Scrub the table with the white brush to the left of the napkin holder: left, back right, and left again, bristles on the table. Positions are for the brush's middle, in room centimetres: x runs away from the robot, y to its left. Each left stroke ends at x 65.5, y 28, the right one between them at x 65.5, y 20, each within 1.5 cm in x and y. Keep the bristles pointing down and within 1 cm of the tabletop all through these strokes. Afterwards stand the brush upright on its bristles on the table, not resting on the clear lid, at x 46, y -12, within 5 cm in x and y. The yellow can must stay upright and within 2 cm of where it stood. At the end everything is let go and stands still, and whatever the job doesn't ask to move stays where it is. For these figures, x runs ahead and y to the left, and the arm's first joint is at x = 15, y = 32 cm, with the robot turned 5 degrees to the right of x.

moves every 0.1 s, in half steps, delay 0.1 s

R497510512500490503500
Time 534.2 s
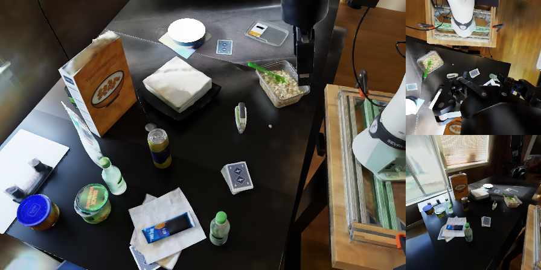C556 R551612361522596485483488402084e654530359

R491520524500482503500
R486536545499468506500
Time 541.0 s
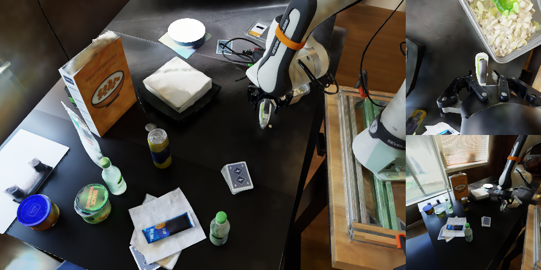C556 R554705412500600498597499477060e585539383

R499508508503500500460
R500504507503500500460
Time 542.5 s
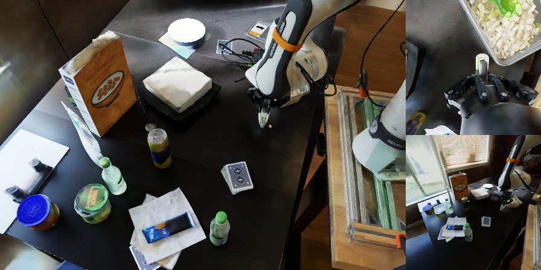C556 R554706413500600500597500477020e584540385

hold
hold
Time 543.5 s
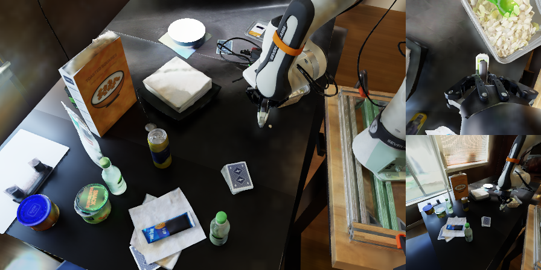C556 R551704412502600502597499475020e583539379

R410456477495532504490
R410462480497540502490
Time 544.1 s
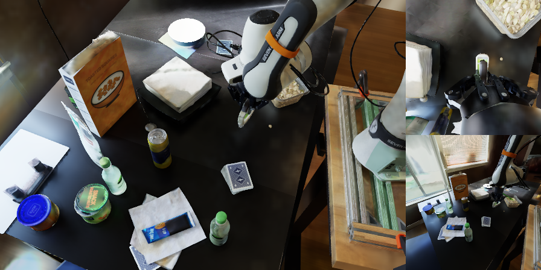C556 R537698407500600501589501454020e584537370

R417494489499534498490
R412500489499540498490
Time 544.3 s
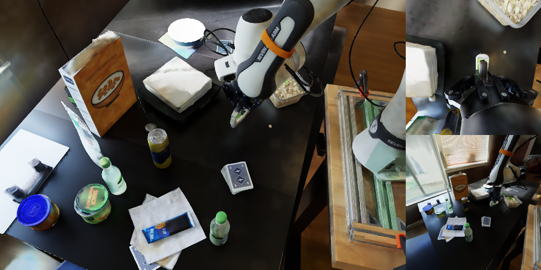C556 R530696405499600501583501444020e583538368

R426502495499532498490
R417508492499536498490
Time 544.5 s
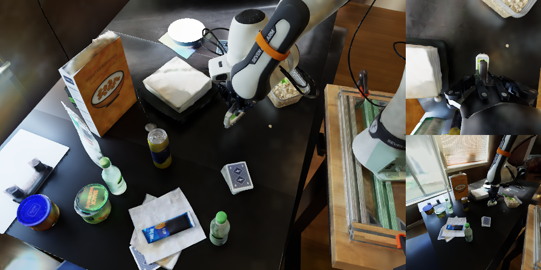C556 R525696404499600501577501437020e581539367

R414514492498538497490
R425512493498534497490
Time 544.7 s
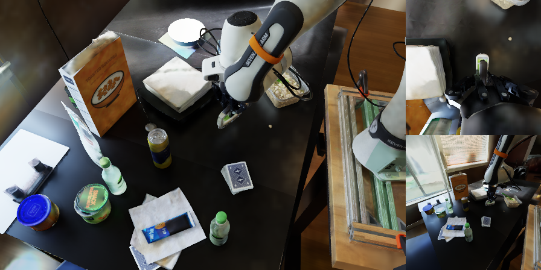C556 R521697403499600501572501430020e579540366

R427520492499526498490
R435526493499518498490
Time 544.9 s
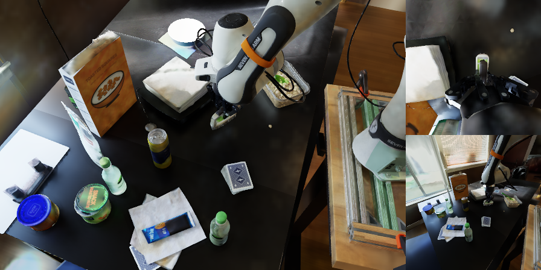C556 R517698402500600501566501425020e576542364

R441528494497514500490
R445528493496512498490
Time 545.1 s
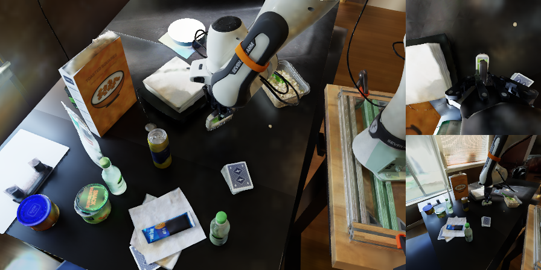C556 R513699402500600502563502422020e574544363

R448524491494512499490
R453520490494510499490
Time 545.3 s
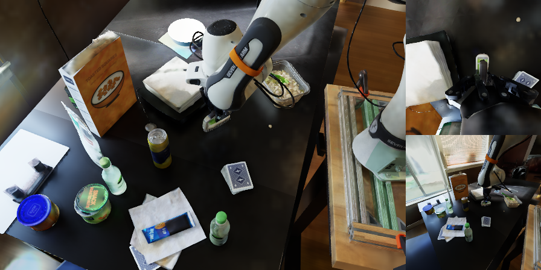C556 R511701402500600502561502421020e571546363

R457516489496508501490
R466516491496506501490
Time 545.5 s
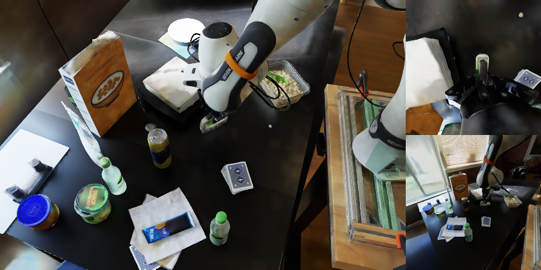C556 R509703402500600502560502420020e570548362

R470516493496506501490
R472518493496504501490
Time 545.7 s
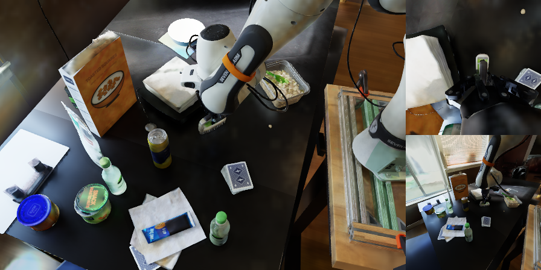C556 R508704401501600502559502420020e568549362

R472516493494504502490
R474512495494504502490
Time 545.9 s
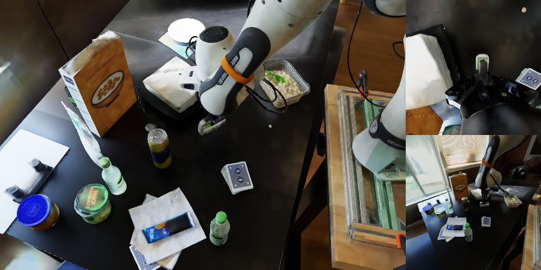C556 R508705401501600502559501419020e568550362

R475506496494504502490
R474502499495502504490
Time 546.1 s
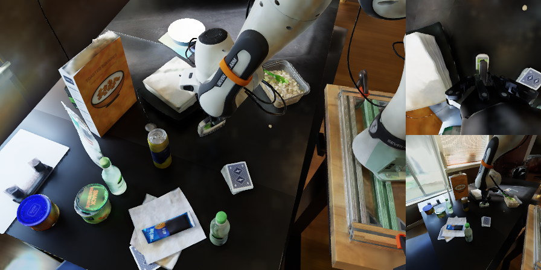C556 R508706400501600502559501419020e567551362

R476500498495502504490
R476500498495502504490
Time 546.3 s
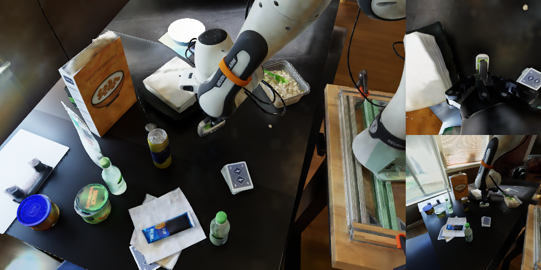C556 R508706400501600502559501419020e567551362

R480500500
R488500501
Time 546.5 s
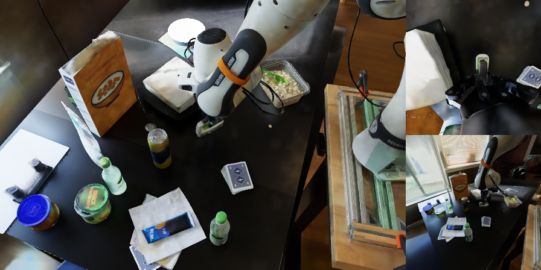C556 R506706400500600501558501419020e567551363

R496502501
hold
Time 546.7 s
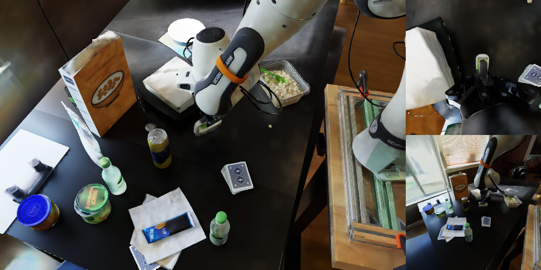C556 R505706401499600501557501418020e566551363

R502500496
R503498498
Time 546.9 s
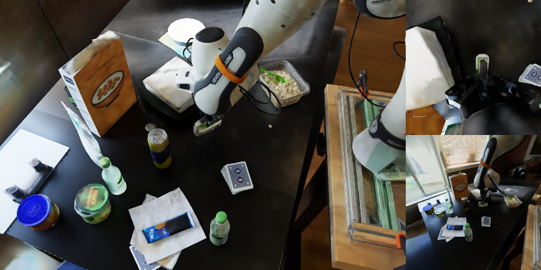C556 R505706401499600500557501418020e566552363

hold
hold
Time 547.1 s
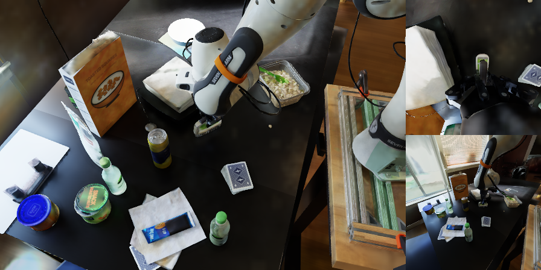C556 R505706400500600500558500418020e566552363

hold
R496504481
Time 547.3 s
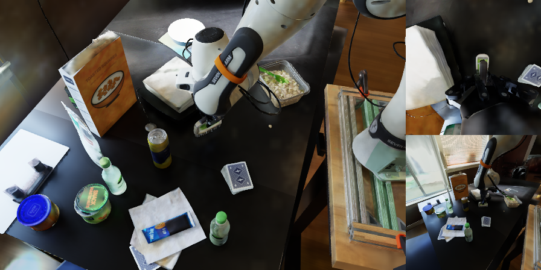C556 R505706400500600500558500419020e566552363

R490508460
R483508433
R478506414
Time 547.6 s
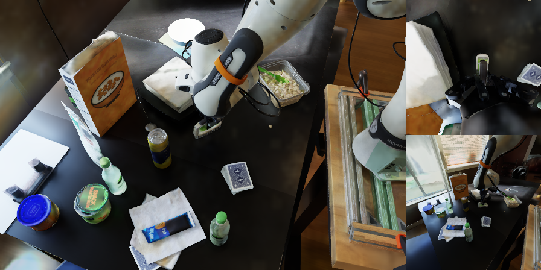C556 R504706398500600499559500419020e566552363

R483506428
R487506430
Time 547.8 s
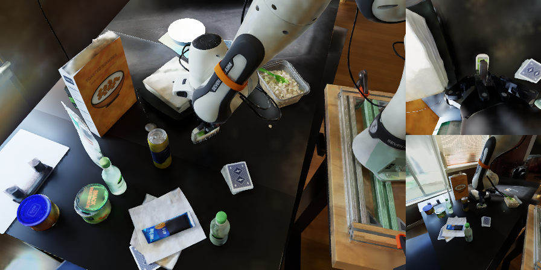C556 R502707392499600499560499420020e566552360

R491506434503506498490
R493506450503506498490
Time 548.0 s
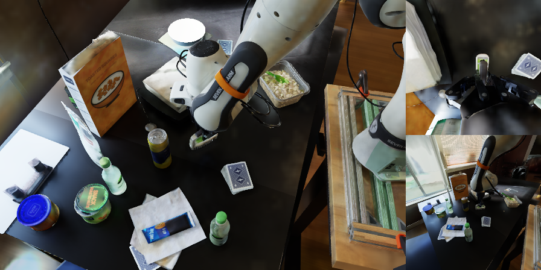C556 R501706387499600499560499420020e566552358

R495506464503506498490
R504506502503506498490
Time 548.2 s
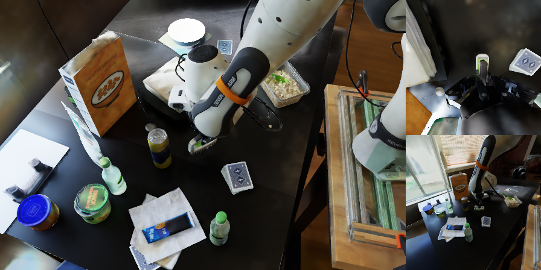C556 R500706383500600499560499420020e566552356

R509506536503506498490
R516506568503506498490
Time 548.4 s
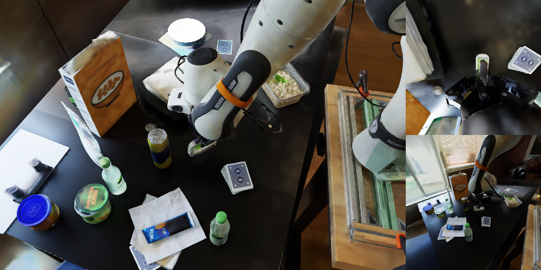C556 R500706382500600499560499420020e566552356

R521506592
R520506580
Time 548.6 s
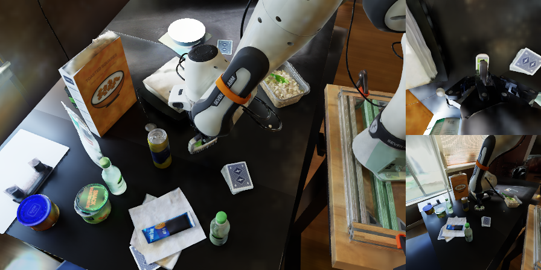C556 R501706385500600499558499419020e566552357

R521504579
R522504573
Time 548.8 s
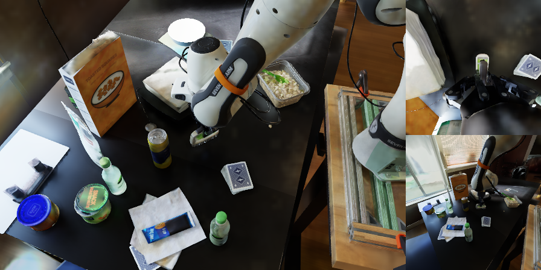C556 R502707392500600499557499418020e566552360

R519504556
R515504541
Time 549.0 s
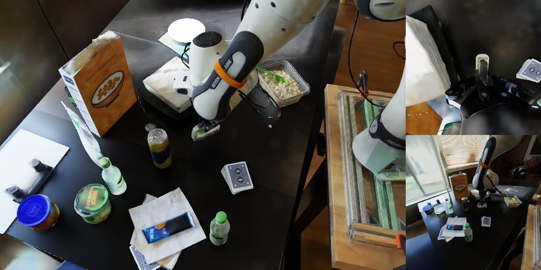C556 R503707397499600499557499418020e566552363

R505504504
R496504471
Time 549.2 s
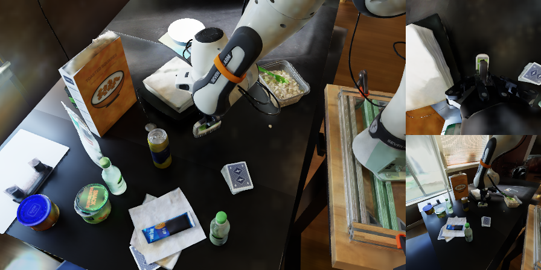C556 R504707400499600499557499418020e566552364

R488504444
R486504431
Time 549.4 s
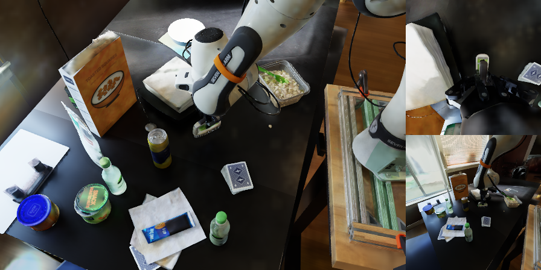C556 R504707399499600499557499418020e566552364

R487504430
R492504446
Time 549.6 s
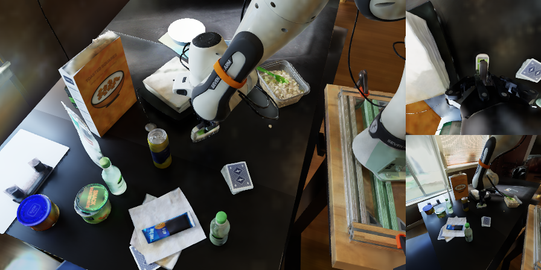C556 R502707394499600498558499419020e566552362

R496504458
R499504468
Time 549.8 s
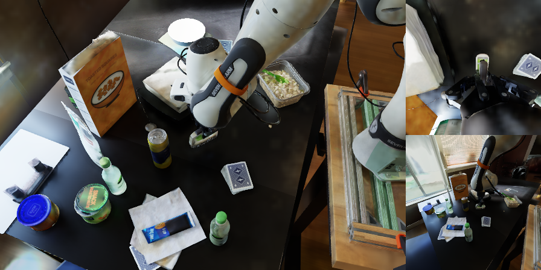C556 R501707389499600498559499419020e566552360

R501504474
R502504476
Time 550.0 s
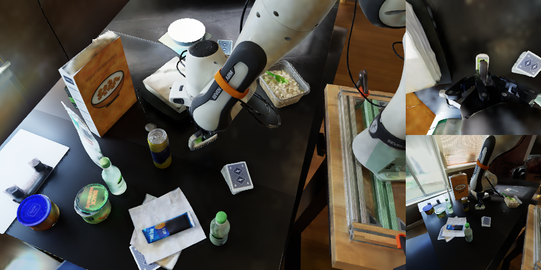C556 R501707387499600498559499419019e566552359

R502504476
R502504476
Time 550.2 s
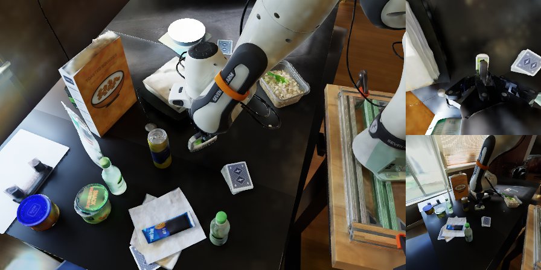C556 R500707385499600498559499419019e566552358

R502504479
R503504480
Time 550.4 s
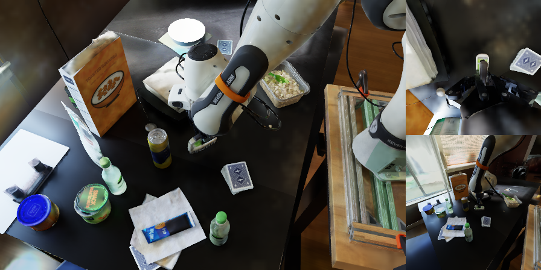C556 R500707384499600498559499419019e566552357

R504504482
R505504486
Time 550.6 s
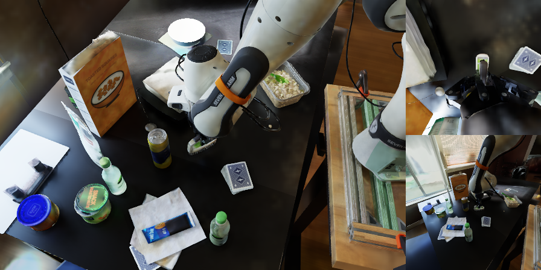C556 R500707383499600498559499419019e566552357

R506504491
R505504494
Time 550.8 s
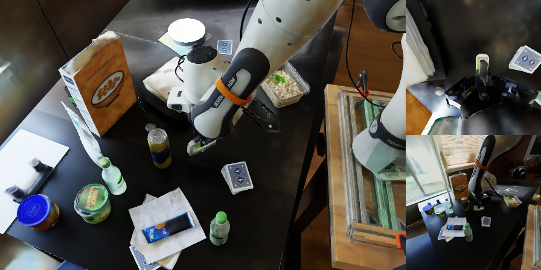C556 R500707382499600498559499419019e566552356

R506504495
R505504496
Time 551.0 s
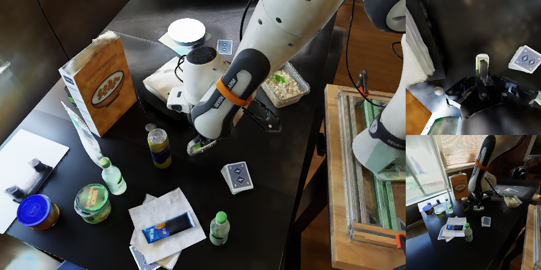C556 R500707382500600499559499419019e566552356

R506504498
R506504498
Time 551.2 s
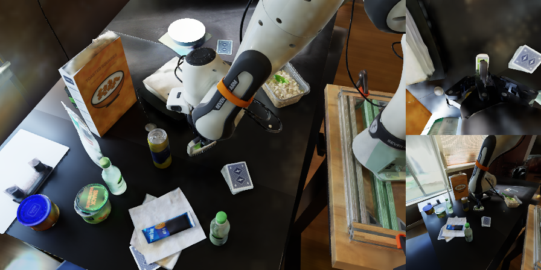C556 R500706381500600499558499419019e566552356

R506504498
R506504498
